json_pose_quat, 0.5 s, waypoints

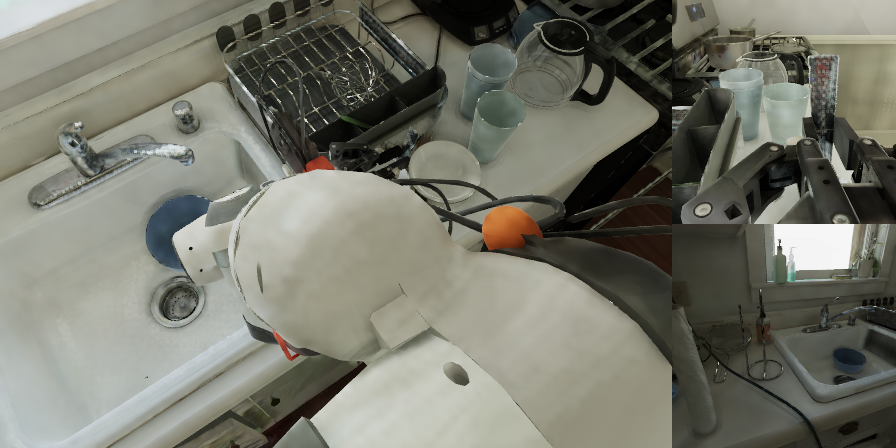R 298 -359 201, -31 -94 -12, -95 31 0, 16. Camera 106 34 816, 28 -36 -89, -78 -63 0
{"arm": {"position": [0.298, -0.359, 0.201], "rotation": [0.536, 0.440, -0.605, 0.391], "gripper": 0.016}}

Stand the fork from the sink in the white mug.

{"arm": {"position": [0.308, -0.354, 0.176], "rotation": [0.531, 0.444, -0.607, 0.390], "gripper": 0.000}}
